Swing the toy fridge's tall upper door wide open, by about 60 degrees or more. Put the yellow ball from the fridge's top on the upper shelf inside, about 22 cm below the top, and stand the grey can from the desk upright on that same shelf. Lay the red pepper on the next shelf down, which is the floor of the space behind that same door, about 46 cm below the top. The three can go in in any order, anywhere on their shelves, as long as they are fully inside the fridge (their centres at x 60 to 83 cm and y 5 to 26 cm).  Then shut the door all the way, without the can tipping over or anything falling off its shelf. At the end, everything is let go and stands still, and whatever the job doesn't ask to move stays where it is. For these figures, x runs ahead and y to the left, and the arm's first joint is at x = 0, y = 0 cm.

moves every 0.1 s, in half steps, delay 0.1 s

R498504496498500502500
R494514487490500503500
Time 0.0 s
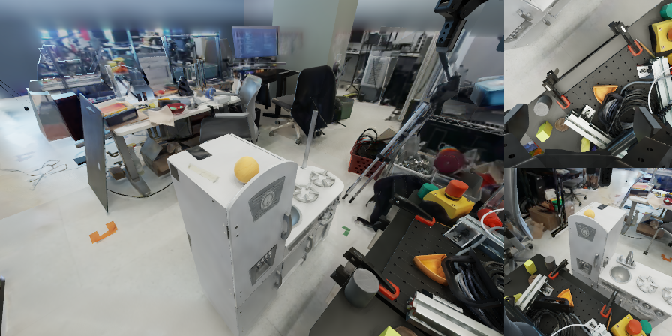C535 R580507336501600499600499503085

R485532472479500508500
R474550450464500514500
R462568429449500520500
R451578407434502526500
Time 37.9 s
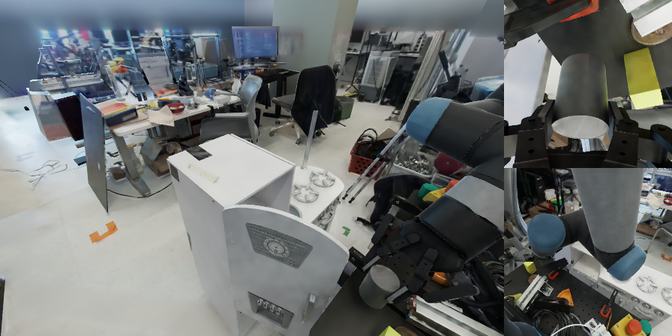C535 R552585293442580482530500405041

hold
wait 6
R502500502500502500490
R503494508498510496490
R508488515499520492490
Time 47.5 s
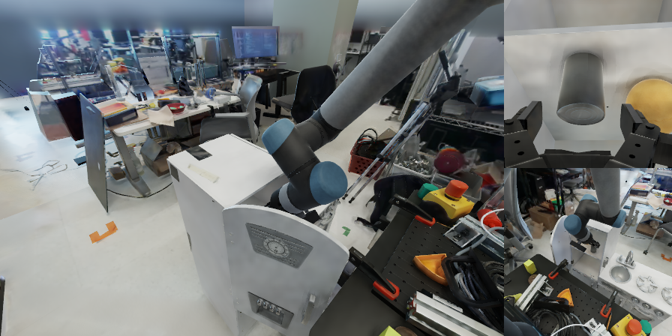C535 R508618362462580547422500438064

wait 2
R509492495498498498500
R530470484495496491500
R565436464490490481500
R606398438484482470500
R646362409477476461500
R680334377469470456500
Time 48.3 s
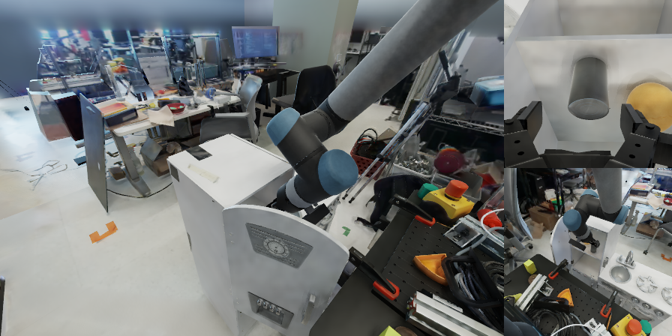C535 R512613359465582545423502436064

R648366397474474465500
R660356375470472466500
R667354357468470466500
R633386383473476475500
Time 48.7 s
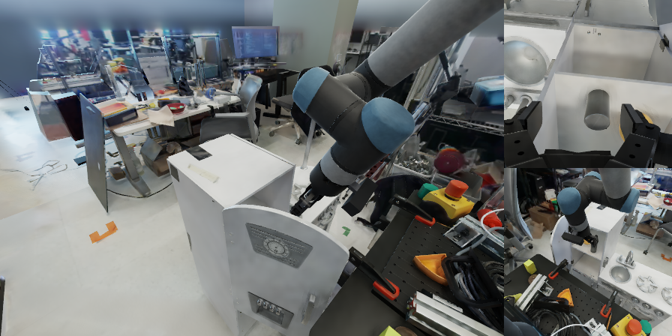C535 R534593345476592530433507426064

R641382368471474474500
R634388363470476478500
R625396366470478480500
R602416388476482485500
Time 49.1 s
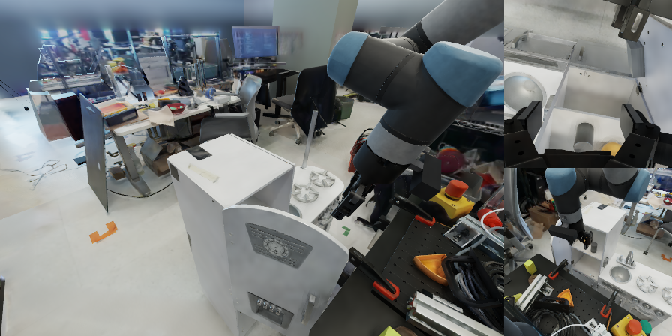C535 R551578329485597516442504419064

R570442422483488490500
R542466453489492495500
R521482474494496497500
R510492487
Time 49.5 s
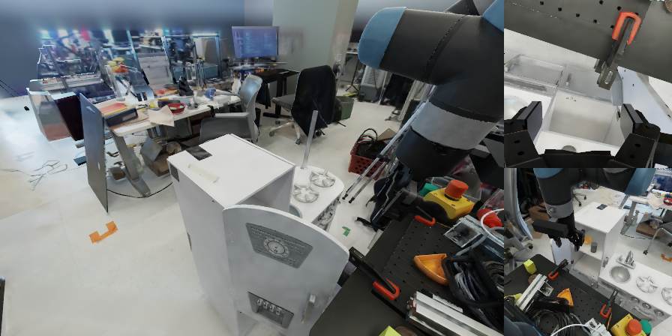C535 R560571319489599508447501415064

R505496495
hold
hold
hold
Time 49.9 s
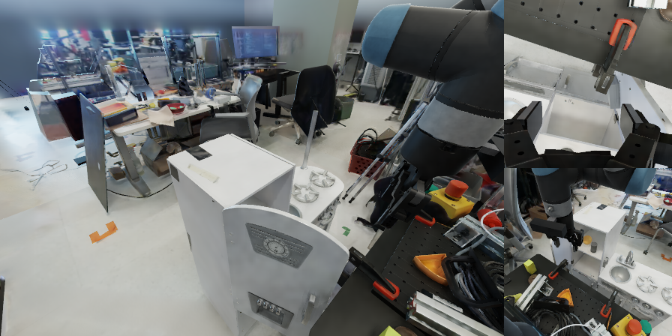C535 R562569317489599507447500415064

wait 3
R495504491500494500500
R486510464500478500500
R473520422502456502500
R463532373503428504500
R460544320505400507500
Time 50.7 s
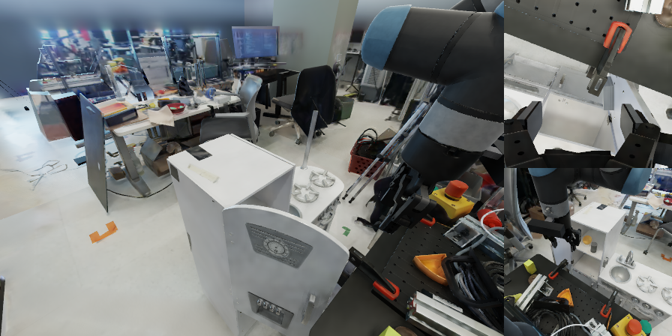C535 R561570315489599506452500412064

R467554274507376507500
R486560238509356509500
R497546290507384509500
R521548275507374511500
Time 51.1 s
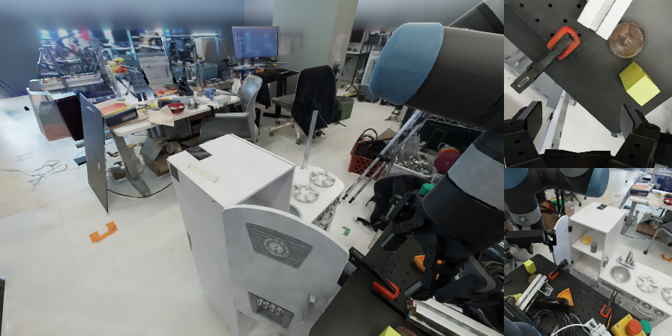C535 R556576289484599502500502400064

R548548268506368513500
R576550253508356515500
R570540305507384511500
R589538313506384513500
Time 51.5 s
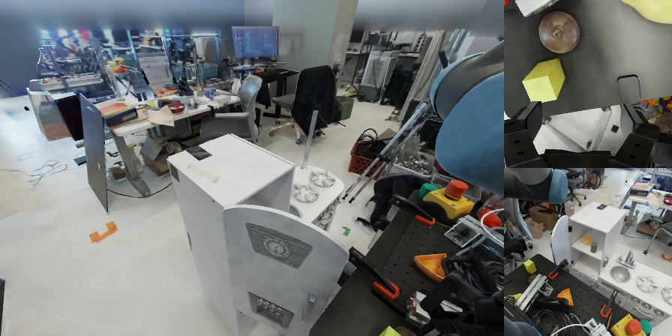C535 R560582261480598495552506415064

R603536329505388513500
R612534342505390513500
R609528362505400513500
R589522398503422510500
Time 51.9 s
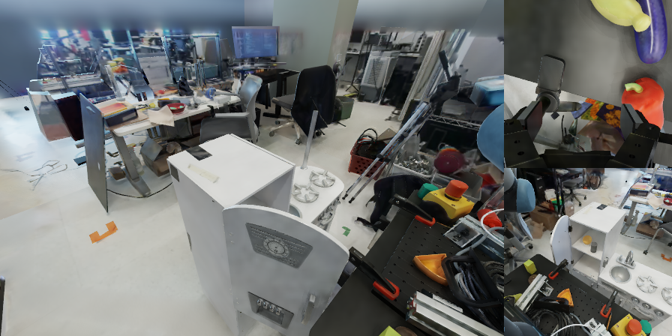C535 R571586240480597487584511448064

R563514433501448508500
R537508462502470504500
R519504480500484502500
R509502491500492502500
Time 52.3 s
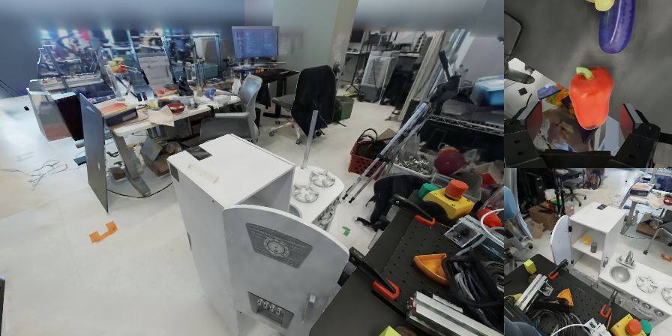C535 R580588230480596483595514471064

R504500497
R502500498
hold
hold
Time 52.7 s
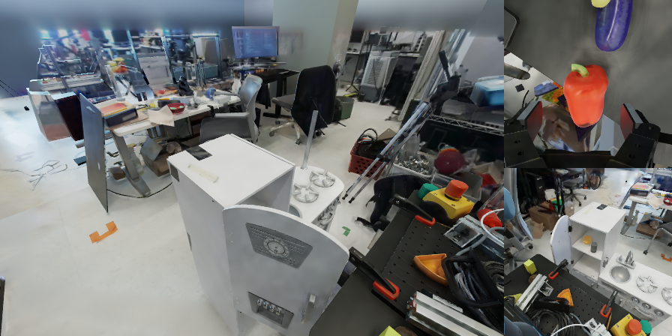C535 R581589230480596482595515473064

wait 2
R496512498500502500508
R497524496498502500508
R495528493498504498508
R495536491498504498508
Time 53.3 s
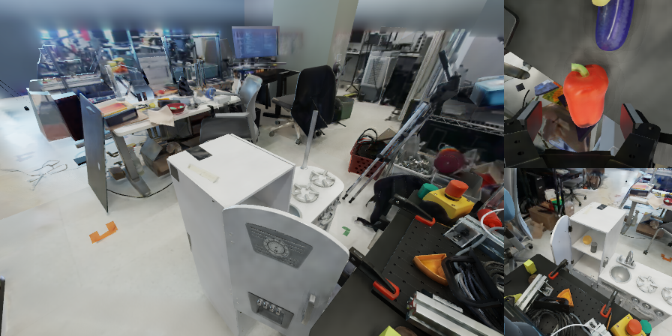C535 R581590229480596482595515473068

R495540491
R493538491
R491542491
R489542493
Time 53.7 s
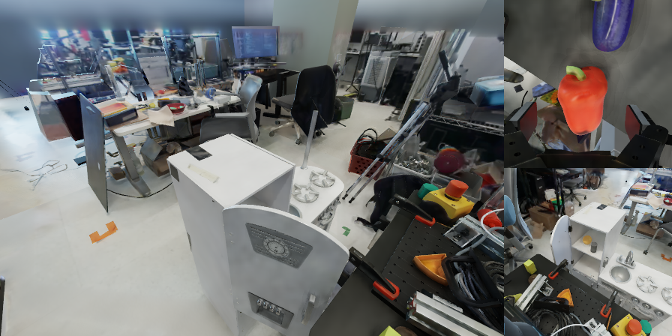C535 R580594228480596481595514472072

R489540493
R489542493
R489542493
R489540493
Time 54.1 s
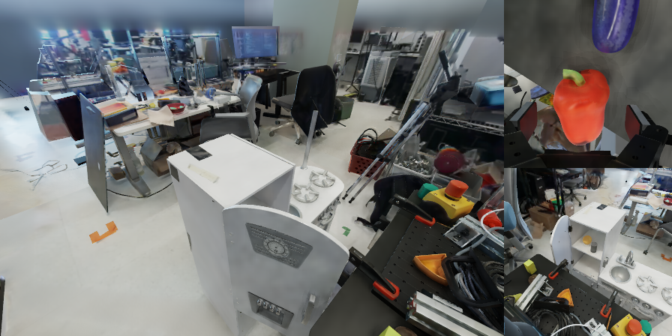C535 R579599227480596481595514472072

R491530495500502500460
R494520497500502500460
R496510500500502500460
R496504502
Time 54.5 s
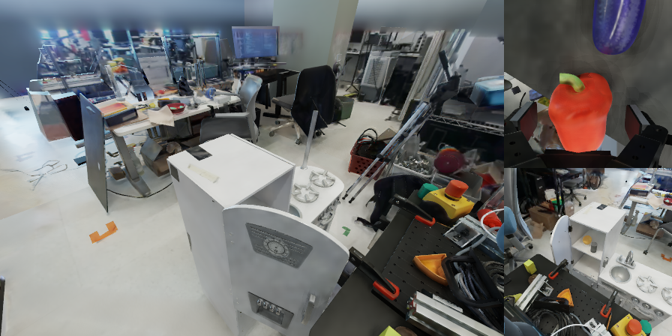C535 R579602226480596481595514472065

R498500502500502500460
R498500502500500500460
R500484502500500500465
R500472500500500500466
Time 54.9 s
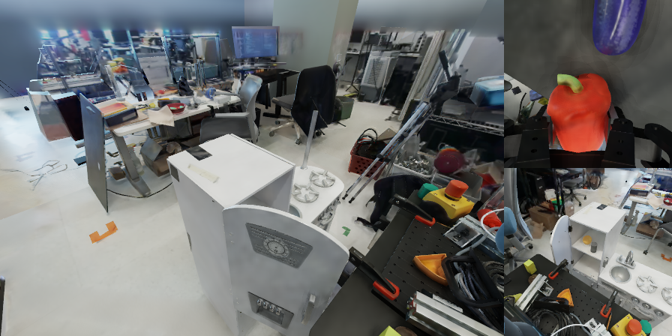C535 R579603226480596481595514471035

R502468500500500500466
R504462498
R506458499
R506462497
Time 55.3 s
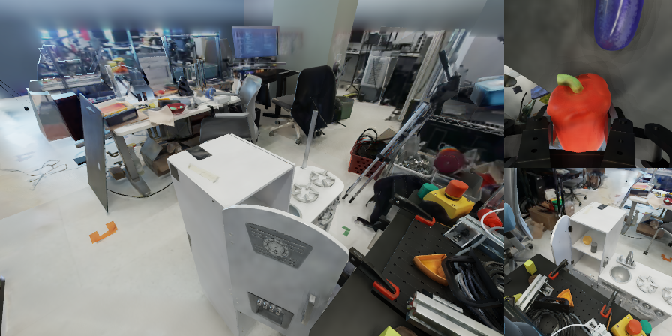C535 R579599226480596481595514472035

R508460497
R508458497
R508462497
R506470499
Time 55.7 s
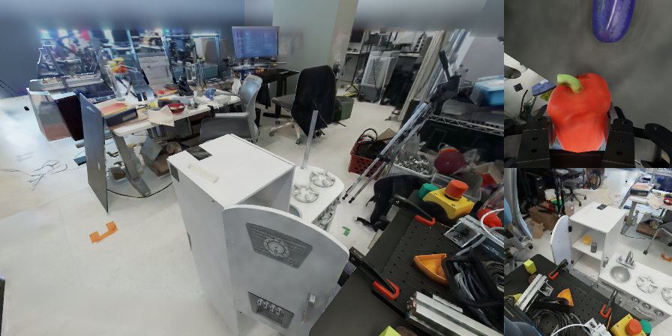C535 R580594226480596481595514472035

R504480498
R502488500
R500494500
hold
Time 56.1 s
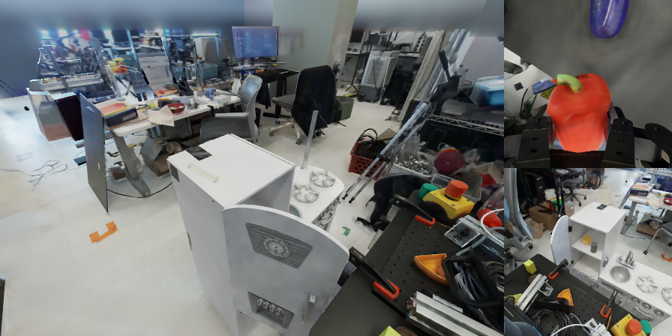C535 R581592226480596481595514472035

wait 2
R495498505500504500490
R484494518500510500490
R469488537500522498490
R454480563498534496490
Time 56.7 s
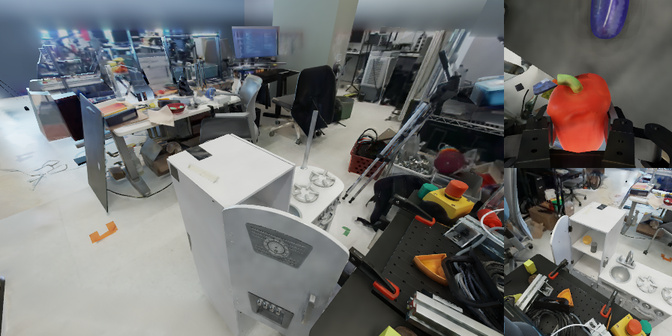C535 R580591226480596481594514470035

R438470591498548496490
R429462620497560494490
R426456646497572494490
R429450671495582493490
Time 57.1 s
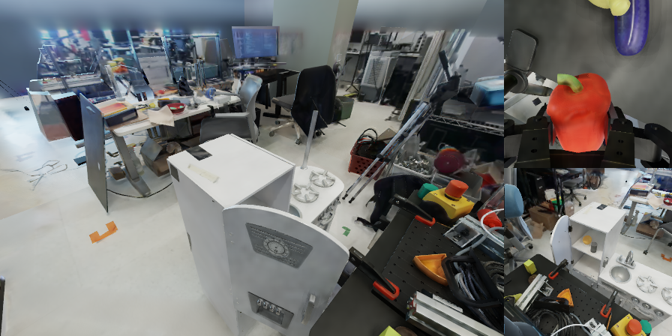C535 R573588236479597485588512454035

R439444688495590491490
R453440702493594491490
R472438710493598491490
R490436712493598493490
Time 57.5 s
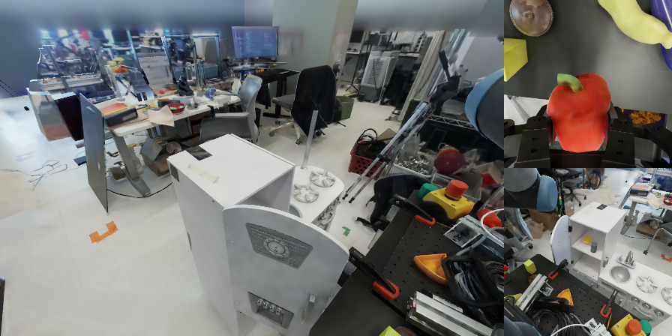C535 R565581258478597491566508425035

R509436707493596495490
R525438694493592495490
R539442678492586497490
R545448657492578497490
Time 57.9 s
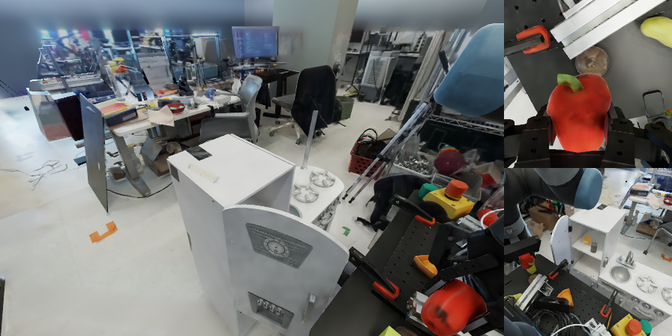C535 R565574283478598497532504405035

R546454633492568497490
R544462604494556499490
R533472575496540500490
R522482547498526500490
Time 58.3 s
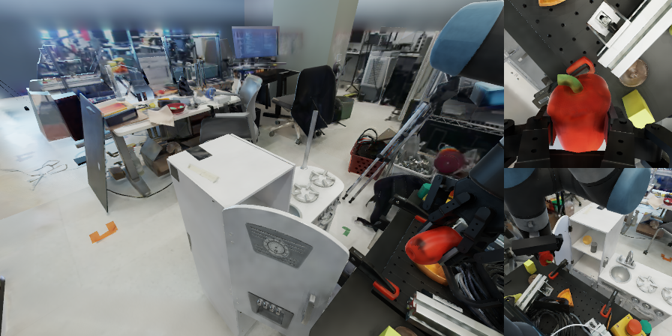C535 R571568299479598500503501400035

R513490528498516500490
R506496515498508500490
R503498508
R502500504
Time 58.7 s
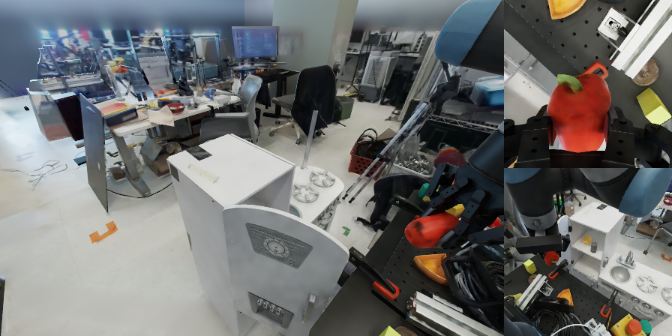C535 R573566303479598501494500400035

hold
hold
hold
R495504505
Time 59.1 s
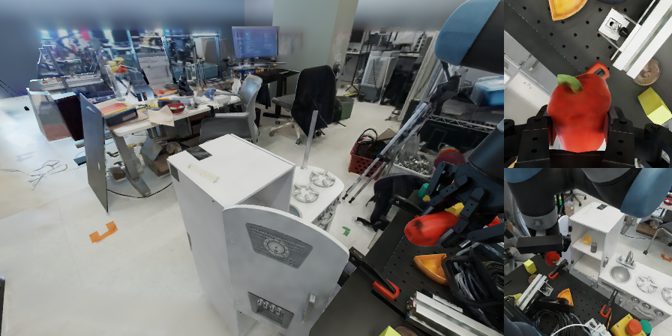C535 R573566304479598501494500400035

R481514522502500504490
R460530546503502508490
R437552573506504513490
R411576600508506519490
R388604621509508523490
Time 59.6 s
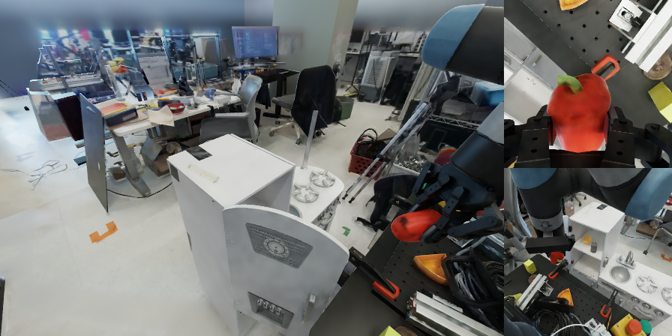C535 R569570309477597502493500400035

R370632637509508527490
R356660644508508531490
R386632611507506525490
R382652607507506527490
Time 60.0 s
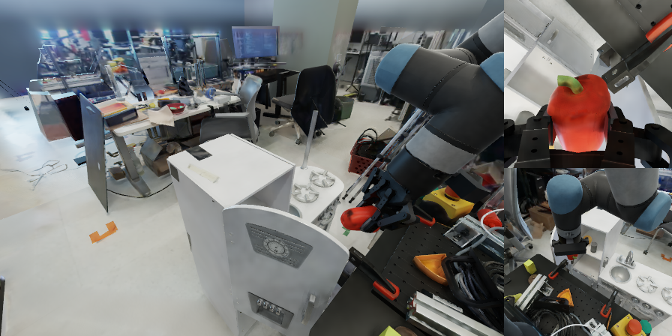C535 R555584325467594507489503401035

R379672600507506529490
R371700599506506533490
R398664574505504527490
R399678564505502527490
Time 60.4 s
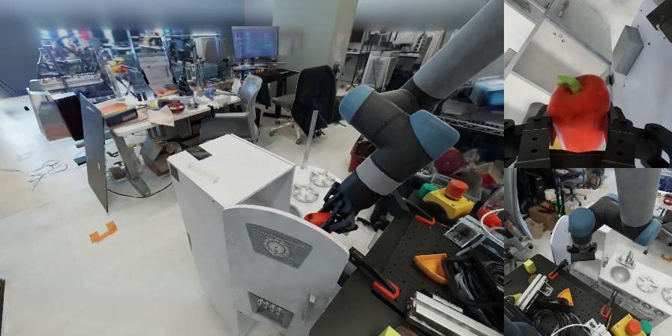C535 R540603338456589510486504401035

R407686549503502527490
R409698539503502529490
R414700528503502529490
R428686515503500527490
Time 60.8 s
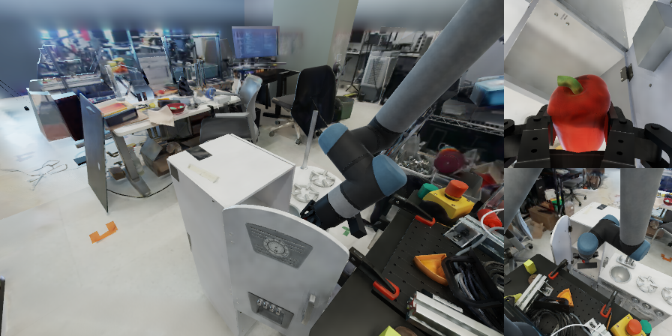C535 R529625345446583512484504401035

R443658503501500522490
R460618497500500516490
R474578495501500510490
R485544494
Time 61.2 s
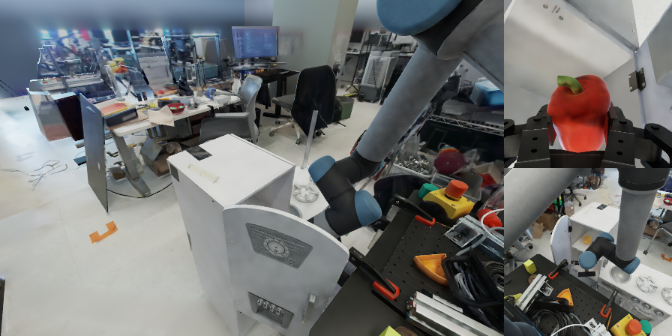C535 R521645347438578513484504401035

R491524495
R495512495
R497506496
R498502496
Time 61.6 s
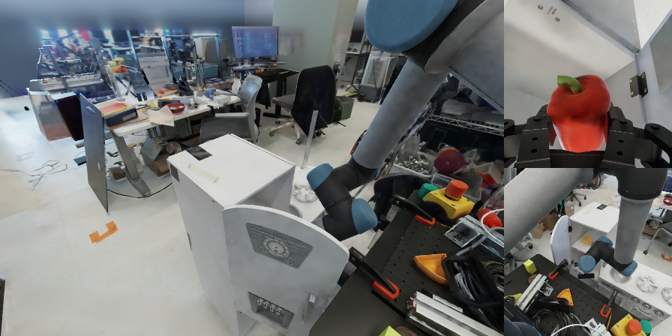C535 R520649347437577513484504401035

R498500496
hold
hold
hold
